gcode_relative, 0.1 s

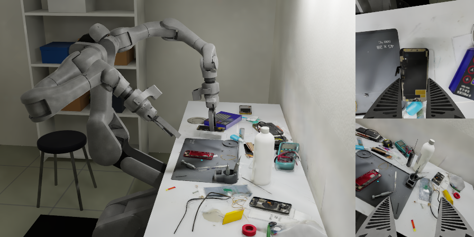R 361 -272 205, 74 0 -67, 31 -89 33, 119. L 513 214 59, 10 -1 -100, 15 99 0, 63. Camera 524 -1771 824, -9 93 -34, 100 10 0

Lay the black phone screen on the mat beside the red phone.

T2 G91 G1 X0.7 Y1.7 Z-1.4 A0.0 B0.0 C0.0 S58.9
